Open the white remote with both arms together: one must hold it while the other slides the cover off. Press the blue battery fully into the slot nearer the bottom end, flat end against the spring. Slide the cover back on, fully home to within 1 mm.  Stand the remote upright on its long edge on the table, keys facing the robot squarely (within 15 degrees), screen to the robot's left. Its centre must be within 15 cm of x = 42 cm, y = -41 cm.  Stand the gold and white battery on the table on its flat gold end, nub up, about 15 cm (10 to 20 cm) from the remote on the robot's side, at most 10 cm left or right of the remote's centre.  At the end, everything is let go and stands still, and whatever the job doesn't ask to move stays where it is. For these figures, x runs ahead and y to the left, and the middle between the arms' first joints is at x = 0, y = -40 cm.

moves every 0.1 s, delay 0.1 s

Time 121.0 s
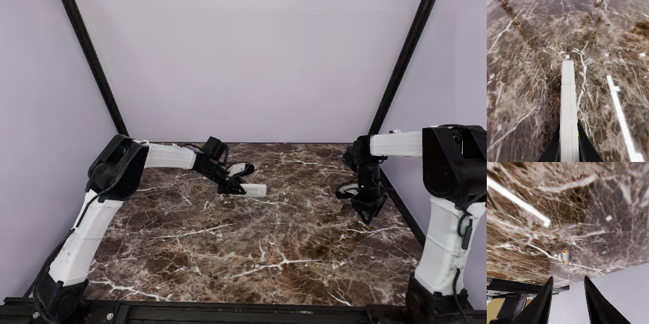C541 R606657361523593472577500563043 L507661397575567497495501400018

L501498501
R492502508501501500500 L501498501501500500523
R484504515 L501497501501500500523
R481507518501502500500 L500497501501500500540
R482508516501504500500 L500496501501500500530
R491507507501505500500 L497484501501500500522
R498508502501505500500 L493473501501500500507
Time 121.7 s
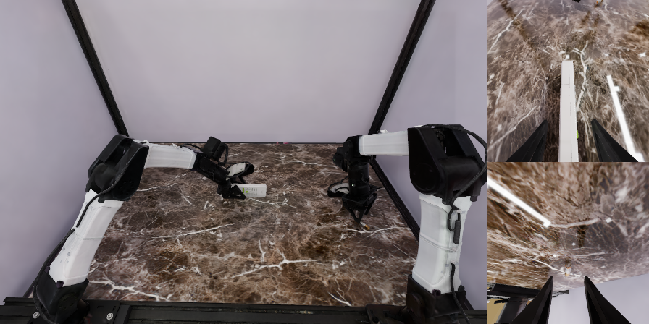C541 R601661365523593471576501565043 L507661397575567497495501400064

R501507500502504500500 L490462500
R502508499502504500500 L489454502
R503509496501504499500 L487452504
R504508495500504499500 L485453506
R504507496500503499495 L488465507
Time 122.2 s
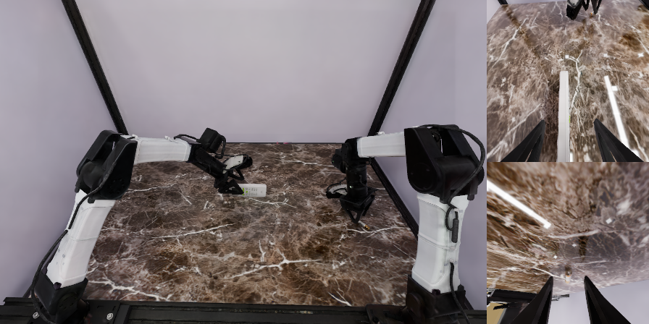C541 R600663366522594473577501564043 L504651395574567497496500400067

R504506496500503499495 L492475507
R504506495500503499493 L496485505
R504506494499503499500 L498489505
R504505495499503499500 L498489506
R504505495499503499500 L499489507502501498500
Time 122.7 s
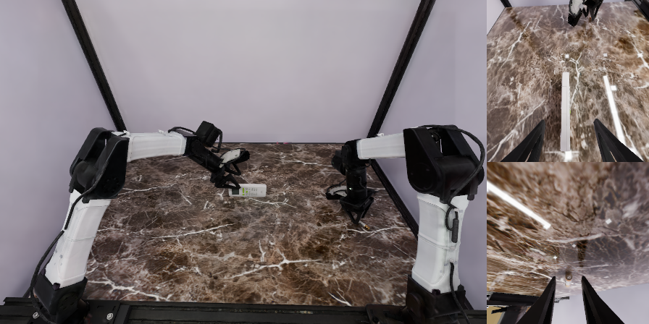C541 R601664366522594473577500564035 L502646395573568497496499400067

R503504495499503499500 L499489507502501498500
R503504495499503499500 L499492505
R503503495499503499500 L499498502
R504503495499503499500 L500503498
R503502495499503499500 L501503498
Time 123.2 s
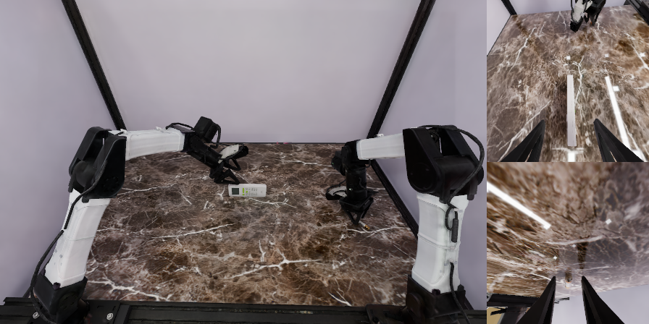C541 R601665366522594473577500564035 L502642398575566498495502400067

R503501497 L501503499
R502500499 L501503499
R502500500 L500503499
L501503499
L501503499
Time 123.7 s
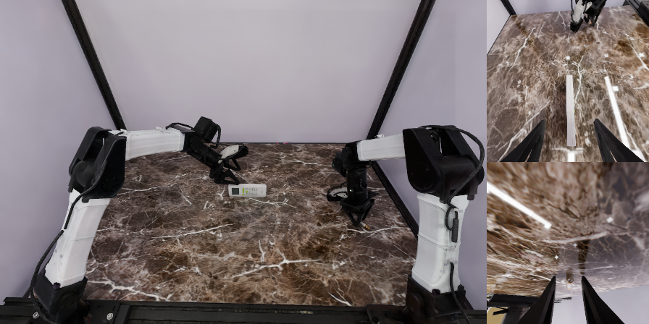C541 R601666365522593472578500562035 L502642398575566498495502400067

L500503499
L500502499
L500502499
R500500500500500500465 L500502499
R500500499500500500465 L500502499
R500500499500500500480 L500502499
R500500500500500500492 L500502499
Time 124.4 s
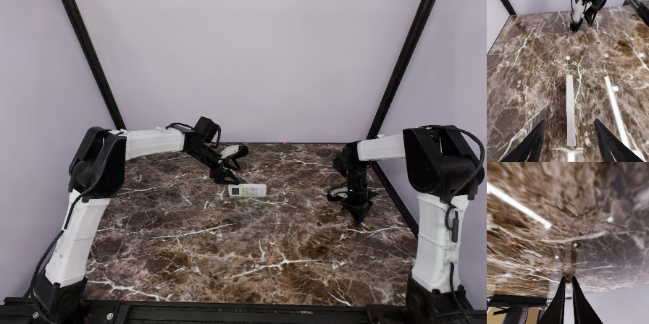C541 R601666365522593472578500562009 L502642398575566498495502400067

R500500500500500500492 L500502499
R500500500500500500492 L500502499
L500502499
L500502499
L500502499
L500502499
R497487501 L500502499
R495473502501499501492 L500502499
R481459501505499506492 L500502500
R467446504511498511492 L500502499
R445448505521496520492 L500502499
R425456504528494527492
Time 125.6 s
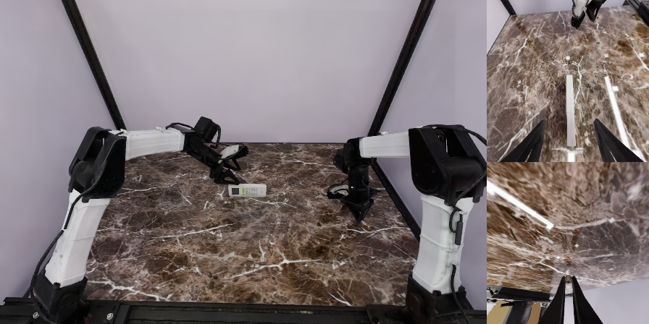C541 R598659364518595475579502562009 L502642397575566497495502400067

R412472499531494532492
R406484498532494535492
R402488504534495538492
R399484510536495540492
R396479514539495542492
